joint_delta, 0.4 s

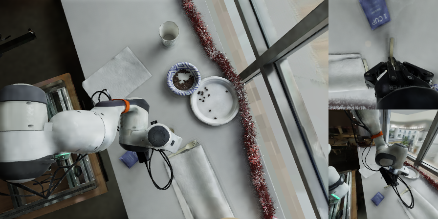R joints -8 10 -10 -148 6 158 -22, 415 -136 27, -1 1 -100, 0 100 1, 11. Camera 439 -155 1255, 3 10 -99, 94 -34 0

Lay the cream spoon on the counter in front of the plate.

R499526500514502521498514
